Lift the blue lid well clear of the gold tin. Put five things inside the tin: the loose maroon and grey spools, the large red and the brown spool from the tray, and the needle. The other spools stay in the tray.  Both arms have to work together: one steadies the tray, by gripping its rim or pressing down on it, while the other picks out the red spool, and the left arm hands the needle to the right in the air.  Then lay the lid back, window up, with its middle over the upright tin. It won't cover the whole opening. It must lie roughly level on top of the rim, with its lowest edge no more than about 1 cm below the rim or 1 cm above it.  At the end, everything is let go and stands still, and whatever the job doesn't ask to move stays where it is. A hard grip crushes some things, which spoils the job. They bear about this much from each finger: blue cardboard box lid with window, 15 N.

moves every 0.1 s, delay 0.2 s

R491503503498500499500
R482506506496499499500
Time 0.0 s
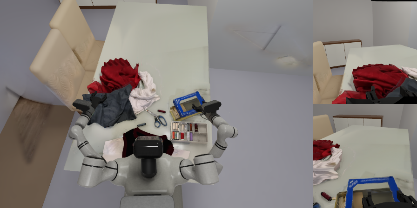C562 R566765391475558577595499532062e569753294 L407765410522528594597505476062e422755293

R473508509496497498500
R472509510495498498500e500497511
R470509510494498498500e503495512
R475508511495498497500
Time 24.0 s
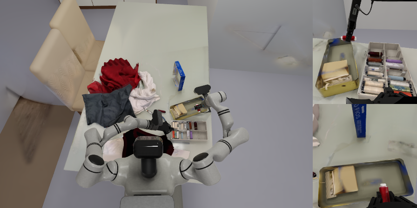C562 R572787395491595531596500528020e593719320 L528796359579561509512500401000e419740321

R508512524504496501490 L498502499
R502510513 L498502499
R500510508 L498503499
R500514507501498501490 L498503499
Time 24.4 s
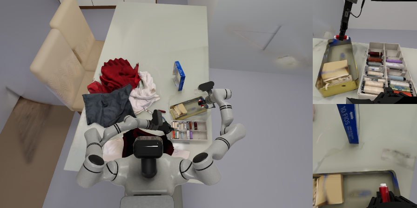C562 R578790405489593534594499533020e590717324 L528796359579561509512500401000e419740321

R500516505 L498503499
R498509504 L498503499
R497507503501499501490 L498502499
R498507503 L498502499
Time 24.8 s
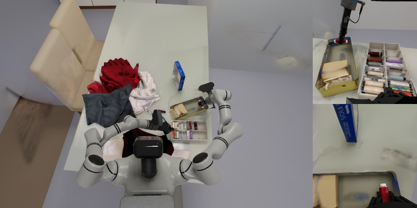C562 R579796407488593535594500535020e588719326 L528796359579561509512500401000e419740321

R499508501 L498503499
R499506502 L498503499
R498506502501499501490 L498502498
R498506502 L498502499
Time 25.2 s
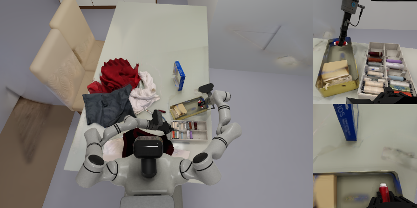C562 R579799408487593535594500535020e587720326 L528796359579561509512500401000e419740321

R499506501 L499503499
R499502501501500500514 L499503498
R498499502501500500511 L499502498
R499500501500500500509 L499502499
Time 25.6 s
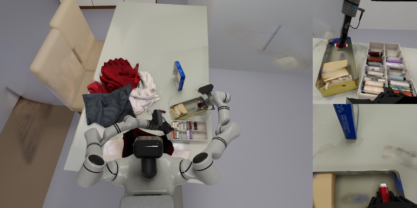C562 R579802408487592536593500536020e586721326 L528796359579561509512500401000e419740321

L499503499
L499503498
L499502498
L499502499
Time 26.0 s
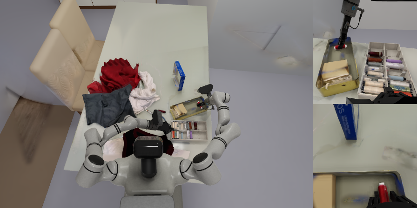C562 R579802408487592536593499536030e586721326 L528796359579561509512500401000e419740321

L499503499
L499503498
L499502498
L499502499
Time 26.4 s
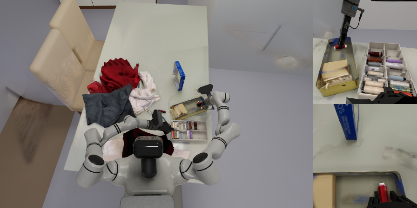C562 R579802408487592536593499536030e586721326 L528796359579561509512500401000e419740321

L499503499
L499503498
L499502498
L499502499
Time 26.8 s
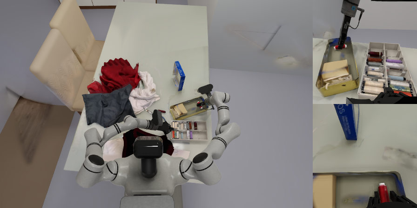C562 R579802408487592536593499536030e586721326 L528796359579561509512500401000e419740321

R498488495499501500500 L499503499
R496475490498503500500 L499503498
R497474482498505499492 L499502498
R497480474496506498492 L499502499
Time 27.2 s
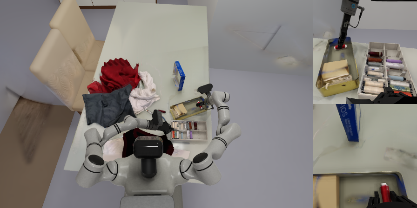C562 R577800408486592535593500536030e586720326 L528796359579561509512500401000e419740321

R495491467495506498494 L499503499
R493496467496506498500 L499503498
R492501464495506498500 L499502498
R492502466495507498500 L499502499
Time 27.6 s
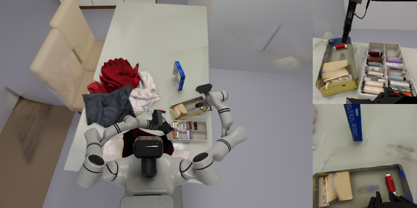C562 R572790398490594532596501527023e592720320 L528796359579561509512500401000e419740321

R491502466495507498500 L499503499
R490502466495506498500 L499503498
R490502466495506498500 L499502498
R490502467496506499500e497512493 L499502499
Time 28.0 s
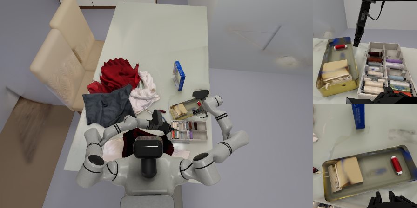C562 R567790384494596527599501517022e594722316 L528796359579561509512500401000e419739321

R494502479497504499500e497510495 L499503499
R495502483497504499500 L499503498
R495501482498504499500 L499502498
R493501481498503499500 L499502499
